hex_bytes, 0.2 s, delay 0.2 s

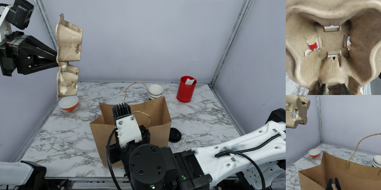R -62 299 242, -44 0 90, 90 -1 44, 3. L -207 153 314, 90 33 27, 28 1 -96, 21. Camera 647, 1 64 77, 100 -2 0

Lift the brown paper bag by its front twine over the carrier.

7F27E47B9800800800FFF8138067F87FE80E814FFF
